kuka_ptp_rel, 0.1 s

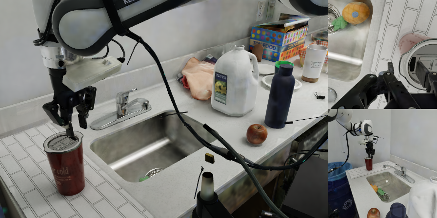R joints 24 36 4 -76 -3 112 29, 647 328 164, 0 -1 -100, 0 100 -1, 39. Camera 116 714 550, 50 -72 -47, -82 -57 0

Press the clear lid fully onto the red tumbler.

PTP_REL {A1 0.80, A2 1.37, A3 -0.02, A4 2.17, A5 -0.07, A6 -0.88, A7 0.70}
GRIP(75.8)
